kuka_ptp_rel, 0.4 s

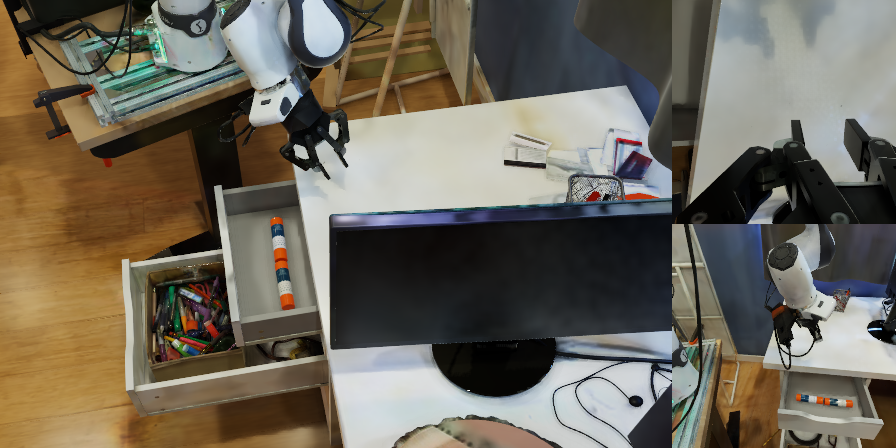R joints 13 10 0 -144 111 169 -91, 481 79 98, 44 29 -85, -1 95 31, 36. Camera 1294 -366 1205, -51 28 -81, 48 88 0

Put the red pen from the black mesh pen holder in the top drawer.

PTP_REL {A1 6.33, A2 6.15, A3 -0.17, A4 14.34, A5 12.80, A6 0.81, A7 -17.43}
GRIP(36.8)
